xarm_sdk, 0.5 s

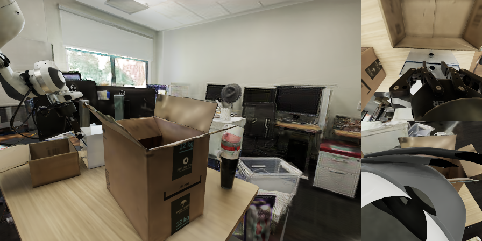R 513 258 141, 25 -18 -95, 27 96 -11, 43. Camera 129 -593 406, 81 56 -21, 57 -82 4
arm.set_servo_cartesian([512.9, 257.5, 141.4, -173.6, 16.7, 165.8])
arm.set_gripper_position(414)

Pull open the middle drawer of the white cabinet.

arm.set_servo_cartesian([509.0, 254.1, 86.4, -173.6, 16.9, 165.6])
arm.set_gripper_position(331)
